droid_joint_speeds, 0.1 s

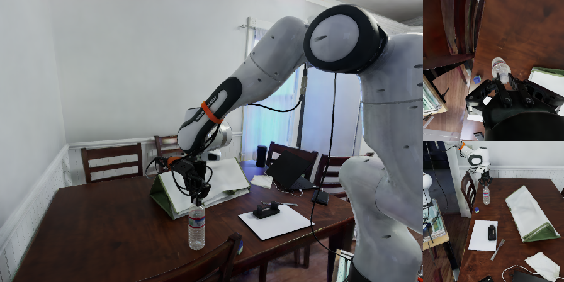R joints 45 12 -46 -128 13 138 93, 542 -15 197, 0 0 -100, 97 -22 1, 29. Camera 89 553 588, 55 -81 -21, -82 -57 2

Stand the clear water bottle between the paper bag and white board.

[-0.38, 0.14, -0.05, 0.12, 0.18, -0.05, -0.53, 1.00]
